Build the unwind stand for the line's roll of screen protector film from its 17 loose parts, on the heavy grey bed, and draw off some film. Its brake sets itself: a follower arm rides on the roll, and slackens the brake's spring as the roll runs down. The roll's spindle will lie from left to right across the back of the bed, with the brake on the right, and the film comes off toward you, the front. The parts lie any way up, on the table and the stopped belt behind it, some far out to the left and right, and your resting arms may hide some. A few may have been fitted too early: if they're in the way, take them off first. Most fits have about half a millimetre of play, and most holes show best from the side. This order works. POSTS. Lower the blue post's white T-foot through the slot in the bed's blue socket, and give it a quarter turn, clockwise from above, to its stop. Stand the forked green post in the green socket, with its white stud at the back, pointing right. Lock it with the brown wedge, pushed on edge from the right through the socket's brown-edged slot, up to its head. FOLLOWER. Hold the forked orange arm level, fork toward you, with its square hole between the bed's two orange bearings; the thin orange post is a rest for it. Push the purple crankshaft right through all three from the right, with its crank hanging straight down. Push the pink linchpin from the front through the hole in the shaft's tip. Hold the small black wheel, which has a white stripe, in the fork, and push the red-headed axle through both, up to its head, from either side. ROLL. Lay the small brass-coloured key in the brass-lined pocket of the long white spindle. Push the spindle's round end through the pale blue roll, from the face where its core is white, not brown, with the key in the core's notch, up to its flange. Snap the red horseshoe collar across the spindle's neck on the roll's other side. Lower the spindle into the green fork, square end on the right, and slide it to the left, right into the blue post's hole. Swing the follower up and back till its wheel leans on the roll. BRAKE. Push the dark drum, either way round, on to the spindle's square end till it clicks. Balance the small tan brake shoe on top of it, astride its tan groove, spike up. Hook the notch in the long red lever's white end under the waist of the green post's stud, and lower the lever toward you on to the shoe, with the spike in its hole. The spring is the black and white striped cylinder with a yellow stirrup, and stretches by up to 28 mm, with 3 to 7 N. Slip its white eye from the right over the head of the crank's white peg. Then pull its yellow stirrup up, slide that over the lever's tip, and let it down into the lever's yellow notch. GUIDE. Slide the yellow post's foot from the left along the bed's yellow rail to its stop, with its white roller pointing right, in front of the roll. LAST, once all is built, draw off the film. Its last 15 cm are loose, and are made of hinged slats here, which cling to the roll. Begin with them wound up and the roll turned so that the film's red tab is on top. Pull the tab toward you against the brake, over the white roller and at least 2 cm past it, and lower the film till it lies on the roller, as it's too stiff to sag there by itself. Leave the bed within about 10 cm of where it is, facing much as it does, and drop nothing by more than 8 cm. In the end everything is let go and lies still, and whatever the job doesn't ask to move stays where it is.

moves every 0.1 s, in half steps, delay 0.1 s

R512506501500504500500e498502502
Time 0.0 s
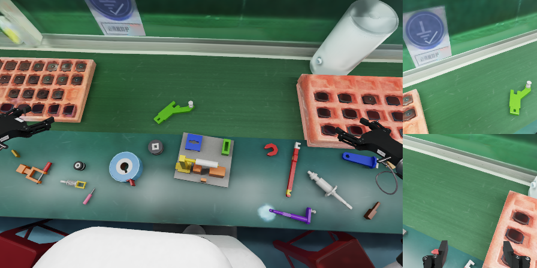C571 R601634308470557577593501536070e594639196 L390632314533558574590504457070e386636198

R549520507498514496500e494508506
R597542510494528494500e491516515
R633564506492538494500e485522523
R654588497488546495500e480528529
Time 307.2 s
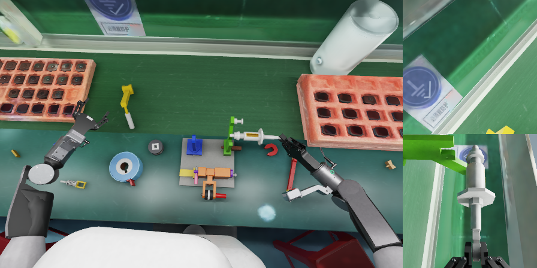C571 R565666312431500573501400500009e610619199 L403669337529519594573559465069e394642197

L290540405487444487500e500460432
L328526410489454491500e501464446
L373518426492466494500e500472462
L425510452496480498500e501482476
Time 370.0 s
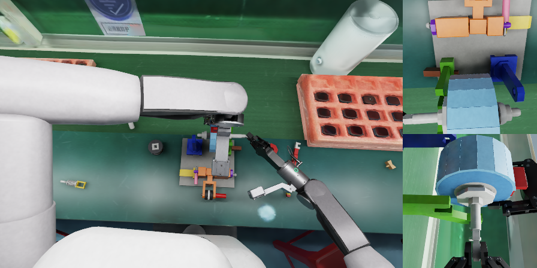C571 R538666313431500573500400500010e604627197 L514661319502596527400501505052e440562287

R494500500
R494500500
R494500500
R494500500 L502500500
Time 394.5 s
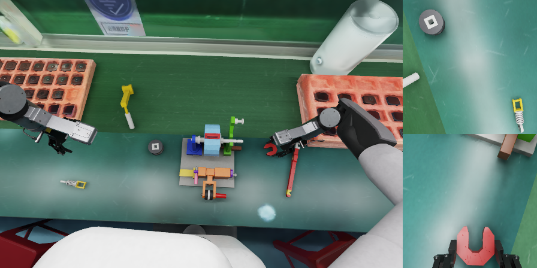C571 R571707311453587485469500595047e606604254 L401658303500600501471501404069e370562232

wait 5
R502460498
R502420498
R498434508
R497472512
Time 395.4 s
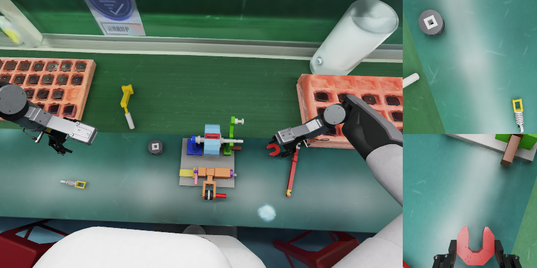C571 R571699309455587483469502595047e608602252 L402658303500600501471501404069e370562232

R498494504
R498496504
R498496504
R498496504
R498496502
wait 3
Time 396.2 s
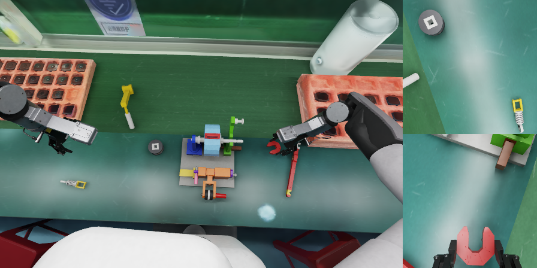C571 R571697310454587484469501595047e608601252 L402658303500600501471501404069e370562232

hold
R491500513502500502490e496502504
R465502542508500502490e485510521
R425504579514502501490e469520544
R380502609518504505490e450530561
R337496628523504509490e430540574
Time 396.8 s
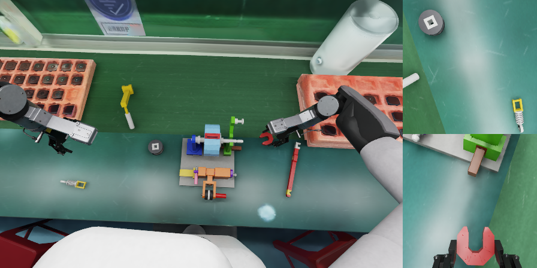C571 R561697322453588492471494596047e604603257 L402658303500600501471501404069e370562232

R302490636525506513490e413548579
R271482630525510519490e396552576
R255472615523512523490e384554567
R249464591520514525490e375554556
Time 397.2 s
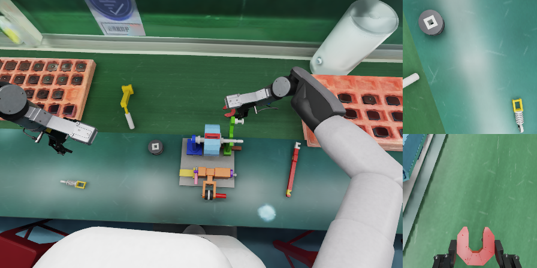C571 R522693350445583512480473594047e587612271 L402658303500600501471501404069e370562232

R254458569516518525490e372550542
R272460544510518525490e375544528
R301462524503516524490e383536515
R338470510501514520490e400528506
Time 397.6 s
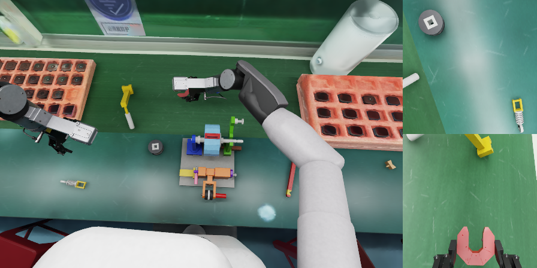C571 R477685365435571529498461592047e564620279 L402658303500600501471501404069e370562232

R380476499499510516490e426520501
R428490494498506508490e454512499
R472500496e480506497
R494504496
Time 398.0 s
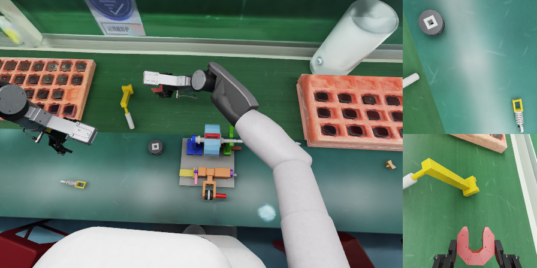C571 R456680366431565533508461592047e550624280 L402658303500600501471501404069e370562232

R500504498
hold
R500504498
hold
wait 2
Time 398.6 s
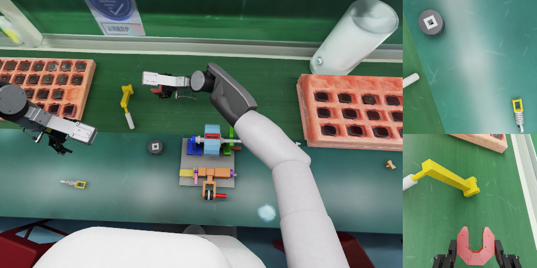C571 R456680366431565533508461592047e550624280 L402658303500600501471501404069e370562232

R494498498498500502490e500500500
R480492493498504506490e500502498
R461484482499508512490e502506496
R444484467495510514490e504508496
R437490454491514515490e502510494
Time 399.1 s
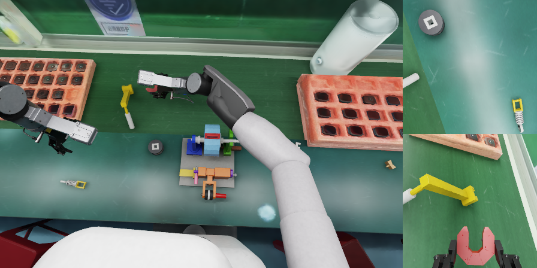C571 R451678364429561536515464592047e550625280 L402658303500600501471501404069e370562232

R432496438489516515490e504512492
R431508414485516513490e504514492
R441524393478514505490e506514492
R452538373474512500490e505516490
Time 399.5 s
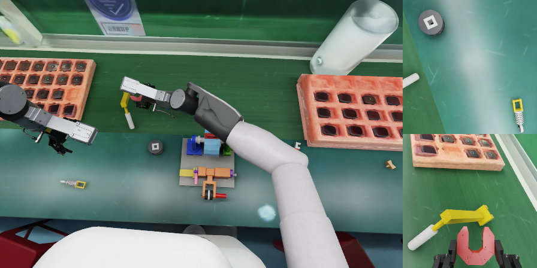C571 R438678351429558540531475592047e550627278 L402658303500600501471501404069e370562232

R465550356474510494490e505516490
R480562339473504486490e505516490
R496564330473500480490e505514490
R512560331475496478490e505514490
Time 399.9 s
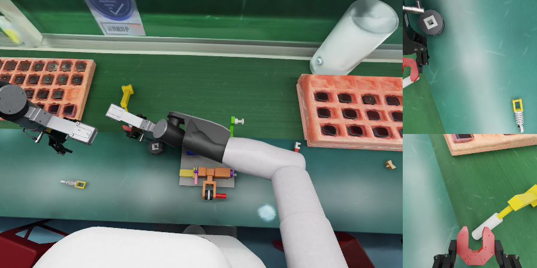C571 R433688323436569533538491592047e551630276 L402658303500600501471501404069e370562232

R522554336478492475490e506512492
R531546352483490477490e506510492
R531534376487488481490e504508494
R528524408491488485490e504506496
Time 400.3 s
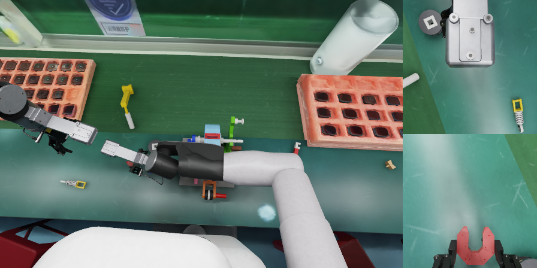C571 R437698292447583519533499594047e551632275 L402658303500600501471501404069e370562232

R517512445495492490490e502504498
R507504476e500502498
R502502492
R502502496
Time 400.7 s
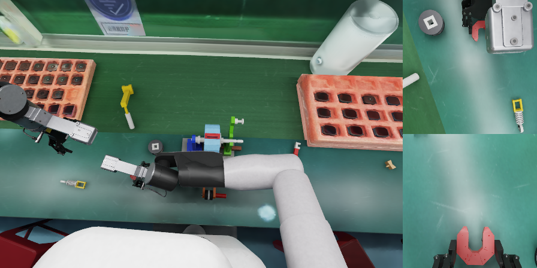C571 R440700283452586515529500596047e552633274 L402658303500600501471501404069e370562232

hold
hold
hold
hold
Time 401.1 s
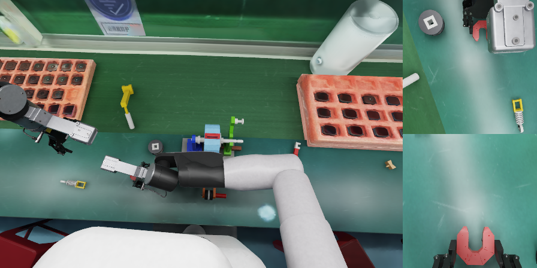C571 R441701282452586514529500596047e552633274 L402658303500600501471501404069e370562232

hold
R500504500
R500506500
R500508500
R500510500
R500506500e495488510
R500506502500500498490e495486510
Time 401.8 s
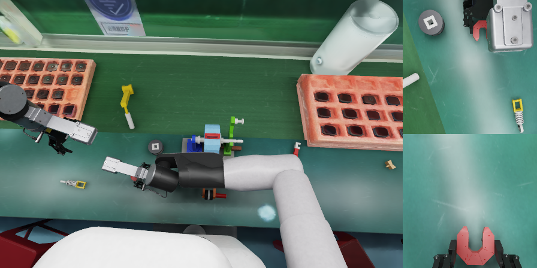C571 R441702282452586514529501596047e552633274 L402658303500600501471501404069e370562232

R500504508
R500506504
R500508502
R500508502500500498490
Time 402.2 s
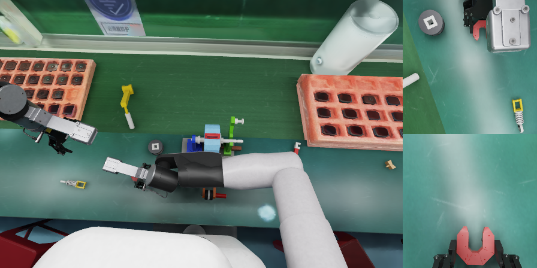C571 R441704282453587514529500596047e551632275 L402658303500600501471501404069e370562232

R500508502
R498508500
R498510498
R498506498e494492506
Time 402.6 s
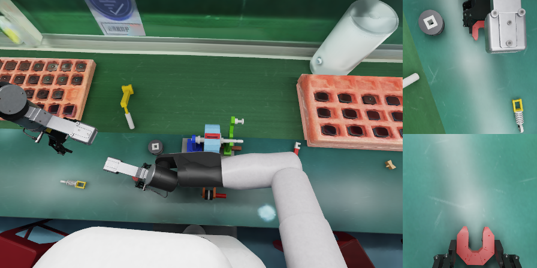C571 R441705282453587514529500596047e550632275 L402658303500600501471501404069e370562232

R498504500e496490506
R500502506
R500502506
R498504504
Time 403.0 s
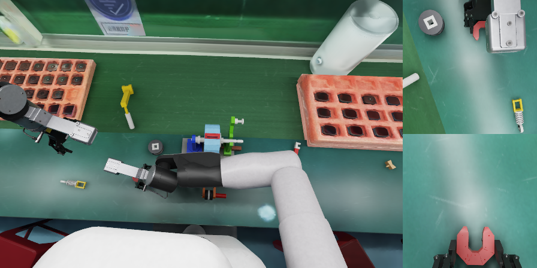C571 R441706282453587514529500596047e550631276 L402658303500600501471501404069e370562232

R498504504
R498504502
hold
hold
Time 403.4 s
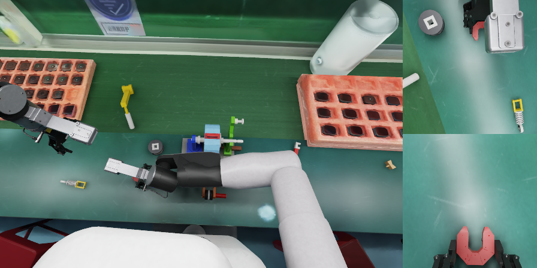C571 R441707282453587514529500596047e550631276 L402658303500600501471501404069e370562232

hold
hold
R500502500498500498524
R500502500498500498524
R502500502500500500519
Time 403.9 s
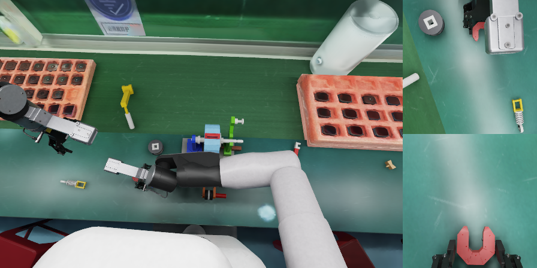C571 R441707282454588513529500596058e550631276 L402658303500600501471501404069e370562232

hold
hold
hold
hold
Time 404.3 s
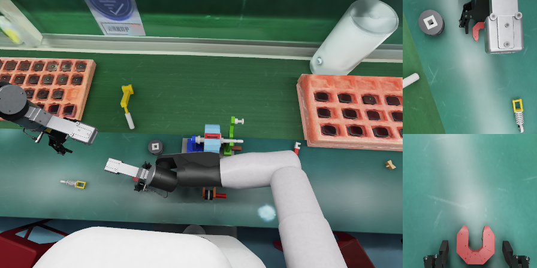C571 R441707282454588513529500596069e550631276 L402658303500600501471501404069e370562232

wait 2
R516460495
R531420490
R526394496
R516392499
R504432502e509468517
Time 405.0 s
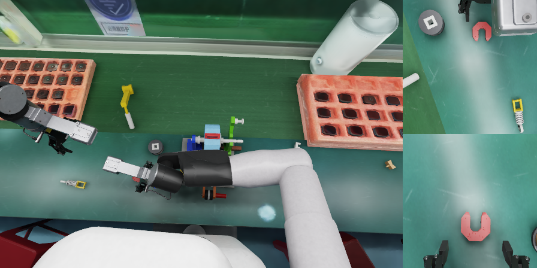C571 R446693280454588513529501596069e555628277 L402658303500600501471501404069e370562232

R498474504e503474514
R502500506
hold
hold
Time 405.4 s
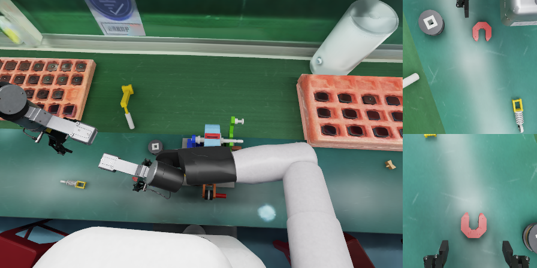C571 R446687280453587513528501596069e557625279 L402658303500600501471501404069e370562232

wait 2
R502498502500500502500e508502498
R510492507498500506500e526504492
R523482513497502512500e549504487
R537474520495502514500e571504478
R553468523495500516500e584504469
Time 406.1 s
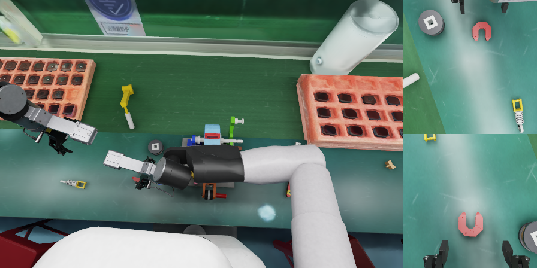C571 R449684282448585512528503596069e563625277 L402658303500600501471501404069e370562232

R566464528497500516500e596500458
R578464525499500514500e599496450
R583464521501498512500e597490444
R587468515502498508500e591484442
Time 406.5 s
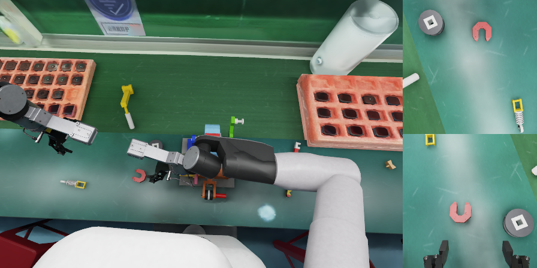C571 R462677287439579510525507596069e581625269 L402658303500600501471501404069e370562232

R585472511504498504500e579480443
R576478505506496500500e565480448
R560484500e548484459
R538492498e528490472
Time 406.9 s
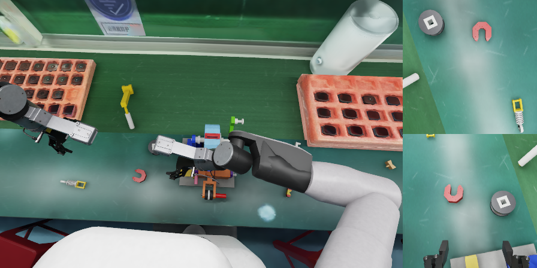C571 R477671289437577511522504597069e595621260 L402658303500600501471501404069e370562232

R516498499e513496487
hold
hold
hold
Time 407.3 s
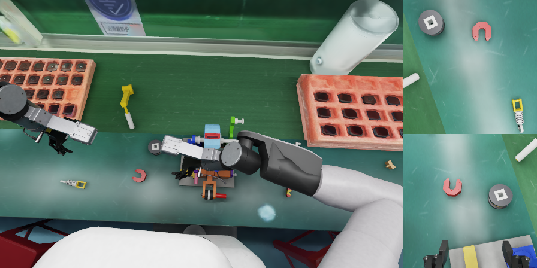C571 R480671289437577511522504597069e597620257 L402658303500600501471501404069e370562232

hold
R496502502500498500500e496500504
R483512513500496500500e485504517
R466526530498492500500e466508534
R450538541498488500500e449508549
R441546550498486498500e435506558
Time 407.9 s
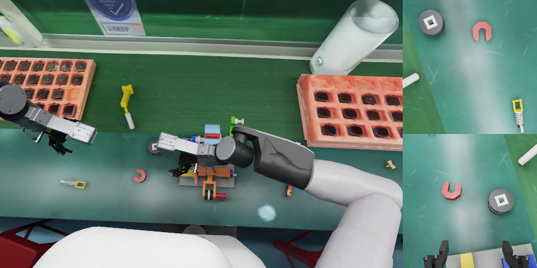C571 R476674292437577507518505598069e593621261 L402658303500600501471501404069e370562232

R435554550500484496500e422502563
R433558550502480492500e412496563
R439558548503478488500e406490562
R447554547505478486500e407484554
